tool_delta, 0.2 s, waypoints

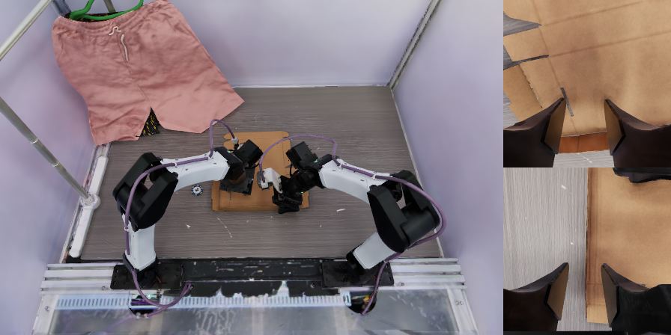R 77 899 379, -63 77 -10, -5 9 99, 40. L -58 926 444, 4 94 34, 98 2 -18, 49. Camera 944, -1 87 50, 100 1 0

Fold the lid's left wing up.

R507505485494496499501 L497506520499501498501
